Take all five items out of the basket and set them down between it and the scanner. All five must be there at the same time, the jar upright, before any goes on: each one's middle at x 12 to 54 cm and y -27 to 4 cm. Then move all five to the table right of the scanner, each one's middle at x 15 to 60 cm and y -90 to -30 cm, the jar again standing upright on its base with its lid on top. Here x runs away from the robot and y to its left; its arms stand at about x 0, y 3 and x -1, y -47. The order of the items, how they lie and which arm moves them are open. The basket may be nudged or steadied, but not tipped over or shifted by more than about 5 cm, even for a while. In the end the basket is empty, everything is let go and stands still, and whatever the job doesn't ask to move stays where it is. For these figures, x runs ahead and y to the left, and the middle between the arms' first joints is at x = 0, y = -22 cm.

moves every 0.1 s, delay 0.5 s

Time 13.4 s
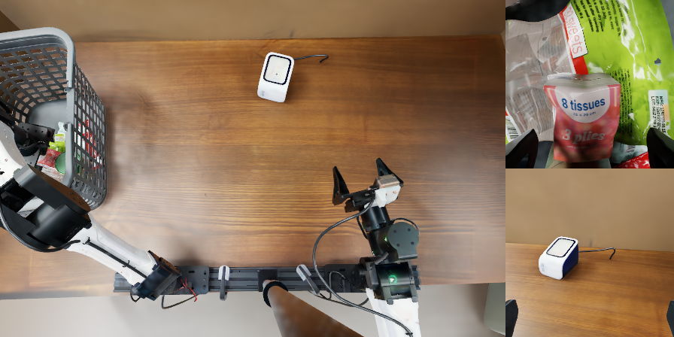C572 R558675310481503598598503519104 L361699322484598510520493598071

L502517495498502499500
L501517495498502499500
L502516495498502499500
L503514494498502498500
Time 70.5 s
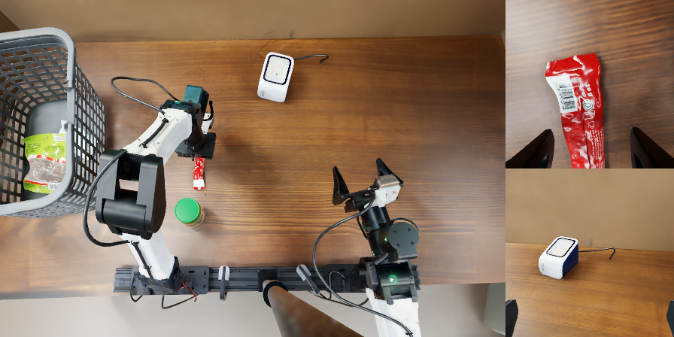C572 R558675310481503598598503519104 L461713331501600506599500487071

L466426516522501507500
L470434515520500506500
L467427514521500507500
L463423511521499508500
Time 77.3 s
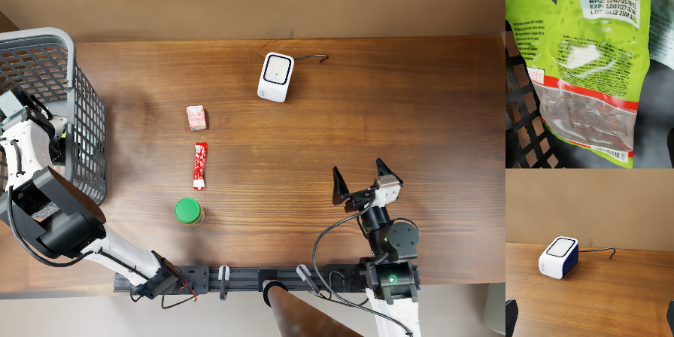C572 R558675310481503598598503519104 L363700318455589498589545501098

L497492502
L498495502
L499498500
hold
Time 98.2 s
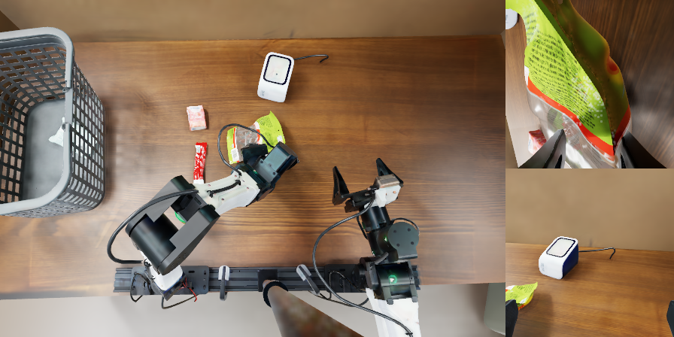C572 R558675310481503598598503519104 L497716333486569571514572432034

L500500500500500500523
L500500500500500500523
L500500500500500500518
hold
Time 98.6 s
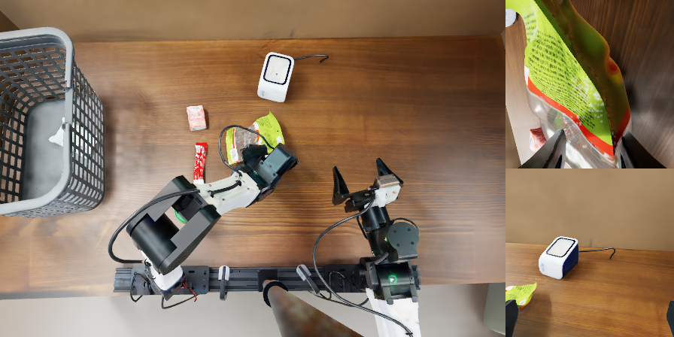C572 R558675310481503598598503519104 L497715333485569571513573433034

hold
hold
L503493492500502498500
L504484484502504497500
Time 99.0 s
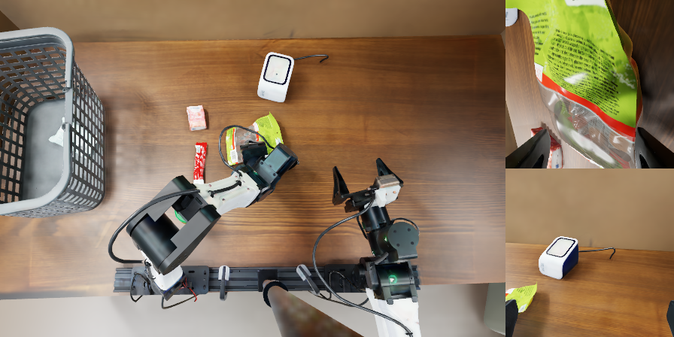C572 R558675310481503598598503519104 L497715333485568572513573433056

L501468479504503492500
L497452480507502487500
L485443490507495483540
L475445496506490481540
L468451503504485479520
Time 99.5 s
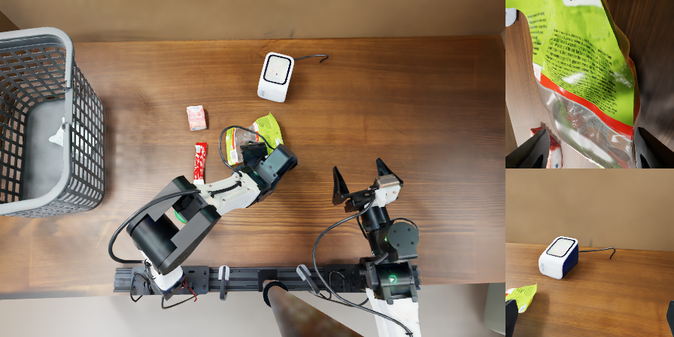C572 R558675310481503598598503519104 L497716331486569571511573432056

L460456508503482479500
L458458511502481479500
L459456513503481478500
L461450516505480477500
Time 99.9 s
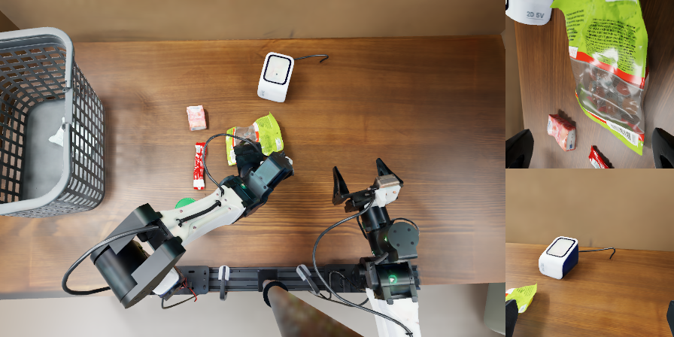C572 R558675310481503598598503519104 L495698326494563577521576439095

L461446517506480477500
L458446517505480478500
L456448516505480478500
L455448514505480478500
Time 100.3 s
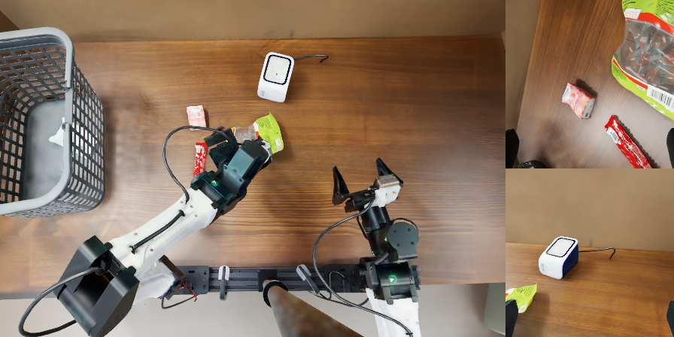C572 R558675310481503598598503519104 L479688328487564576544573447097

L454449512505480479500
L452449511506480479500
L452451510506480480500
L457459508505483482500
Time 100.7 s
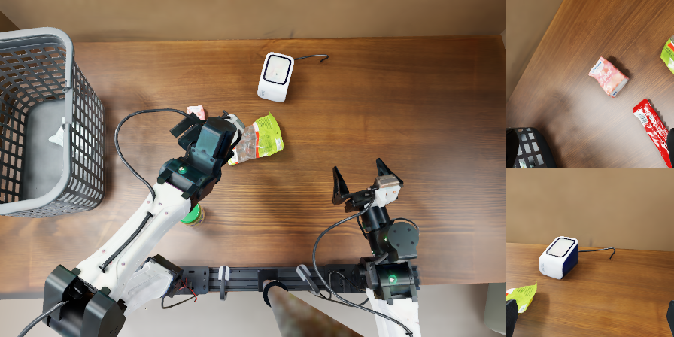C572 R558675310481503598598503519104 L463674333479564574566565462097

L463467508504485483500
L468474506503487485500
L467475505503487485500
L465474504504487486500
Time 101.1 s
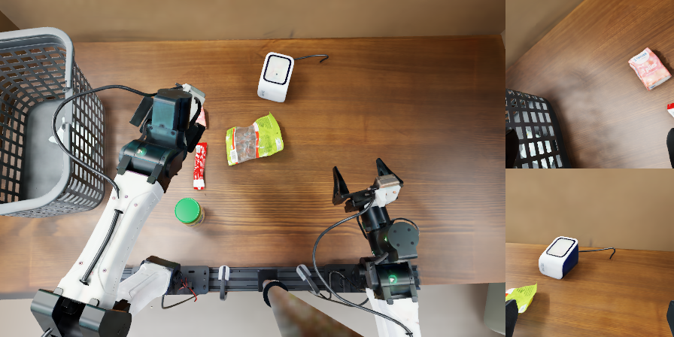C572 R558675310481503598598503519104 L445660336472566570582554482097

L466475504505487486500
L466477504505487486500
L465479503504487486500
L466480503504487487500
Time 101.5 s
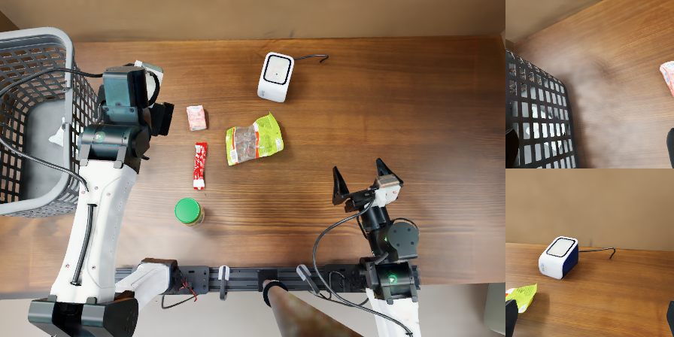C572 R558675310481503598598503519104 L432653337468569565590544497097

L465482502505487487500
L463483501505486487500
L464484500505487487500
L463487500505487487500
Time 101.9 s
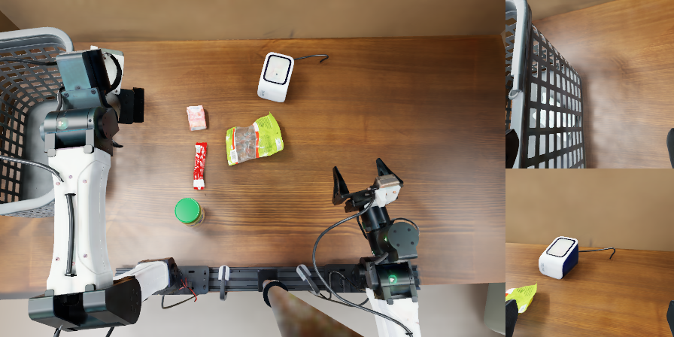C572 R558675310481503598598503519104 L419647338465572560593534513097

L462489499506486487500
L464490499505487488500
L465493498505487488500
L463495497506486487500
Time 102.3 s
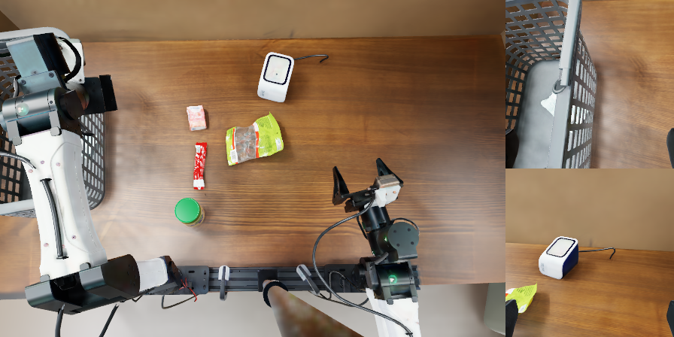C572 R558675310481503598598503519104 L405644338463575555593525528097

L466497496505487488500
L465501495505486487500
L465504495505485487500
L469504495505486488500
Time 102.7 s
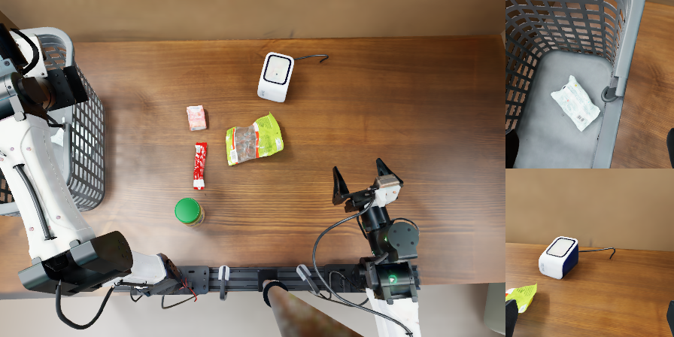C572 R558675310481503598598503519104 L392642337462577551589516543097

L470510496504486487500
L471514496504485486500
L476512497504487488500
L480519498502486487500
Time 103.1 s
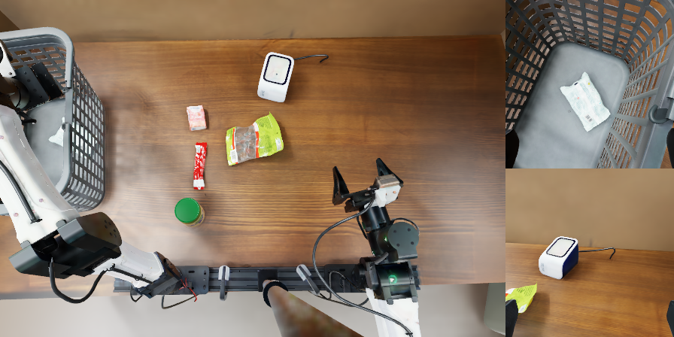C572 R558675310481503598598503519104 L379644335463581545582506556097

L483524499501485486500
L486520500501487488500
L491526501499486488500
L496529504498486489500
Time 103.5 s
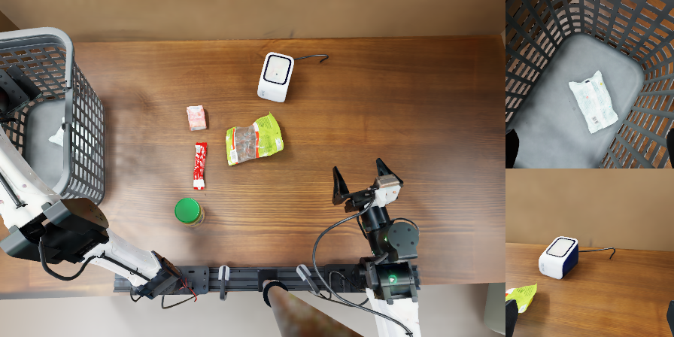C572 R558675310481503598598503519104 L369651333465585539573498568097

L498529504497486490500
L503534505495487490500
L506536506494488491500
L511538508493489492500
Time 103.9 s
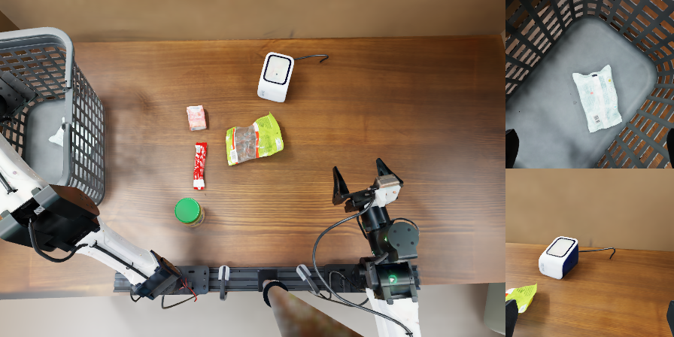C572 R558675310481503598598503519104 L365660334471590532564493577097

L510529505494492493500
L509534503493492494500
L509538502492492495500
L510541502491493495500
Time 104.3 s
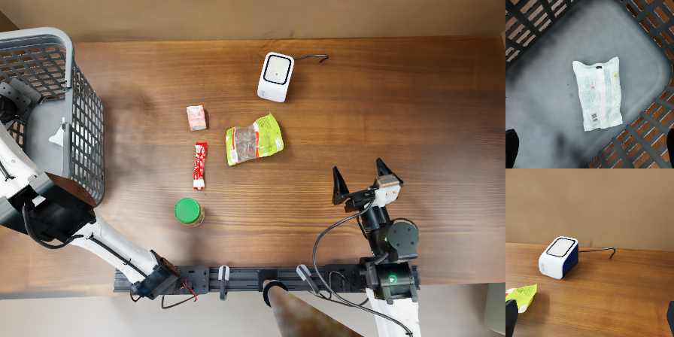C572 R558675310481503598598503519104 L364671335477594524553492584097

L508536503493494495500
L504531501495495496500
L500525500497495498500
L499523499498496498500
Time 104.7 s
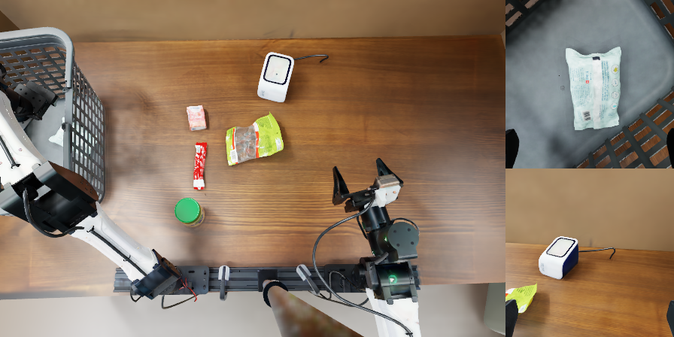C572 R558675310481503598598503519104 L368681337480597516548495588097

L500522499498497498500
L501520499497498498500
L501518499497498498500
L501517499498498498500
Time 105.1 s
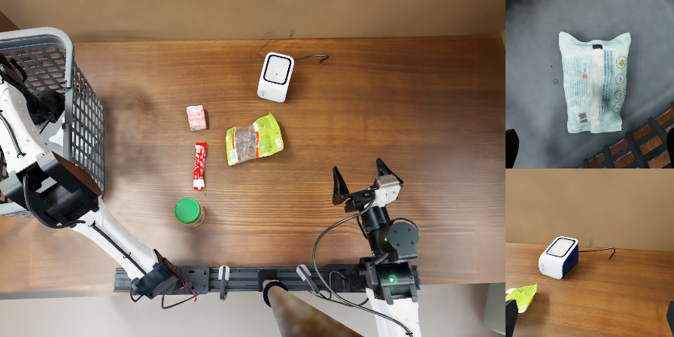C572 R558675310481503598598503519104 L369690339483598510545499589097

L501516499498498498500
L501516499498498498500
L501514499499498498500
L502512499498498498500
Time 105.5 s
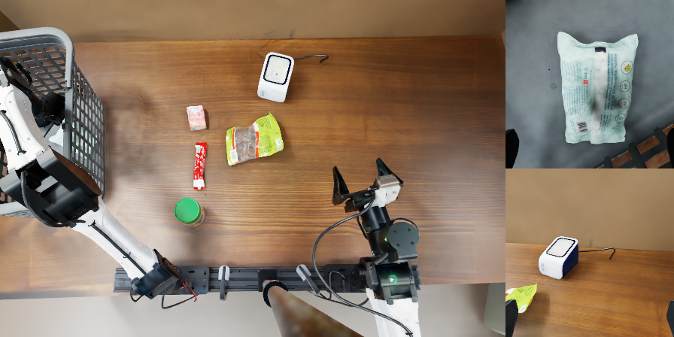C572 R558675310481503598598503519104 L369695339483598508544500590097

L502509498498498498500
L502507499
L502506499
L502506499
